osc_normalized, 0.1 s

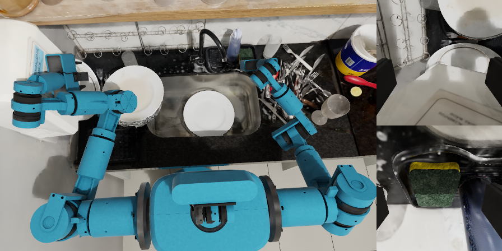R 652 -285 252, 53 1 -85, -2 100 0, 72. L 461 401 559, 56 0 -83, -83 -1 -56, 72. Camera 19 47 1321, 30 -1 -95, -5 -100 0

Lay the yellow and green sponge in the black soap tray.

[-0.044, -0.019, 0.011, -0.004, 0.002, -0.010, -1.00, 0.000, 0.000, 0.000, 0.000, 0.000, 0.000, -1.00]
